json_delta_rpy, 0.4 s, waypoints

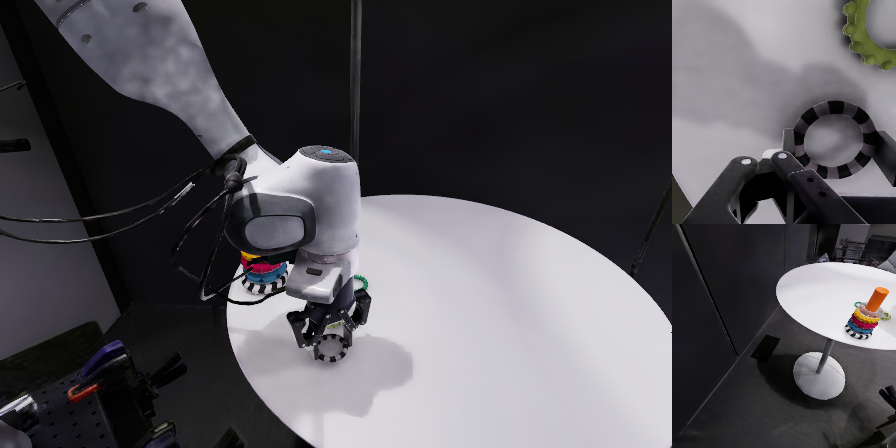R 471 -175 20, -1 1 -100, 95 -31 -1, 60. Camera 190 -492 494, 60 64 -48, 72 -69 -2

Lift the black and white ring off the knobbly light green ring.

{"arm": {"position": {"x": -2.9, "y": 0.3, "z": -5.6}, "rotation": {"roll": -0.2, "pitch": -0.4, "yaw": 0.0}, "grip": 0.84}}
